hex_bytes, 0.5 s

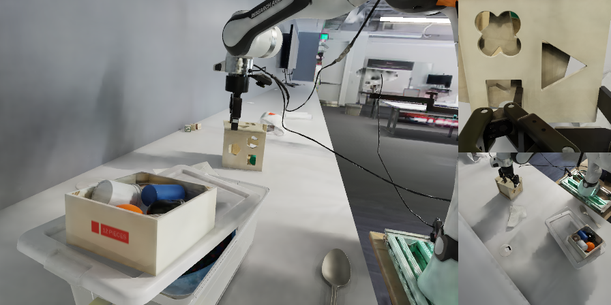R 29 195 940, 0 100 0, 5 0 -100, 79. Camera 341, 2 29 96, 100 -7 0

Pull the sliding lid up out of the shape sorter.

80A80A8027FE7FC7F9000
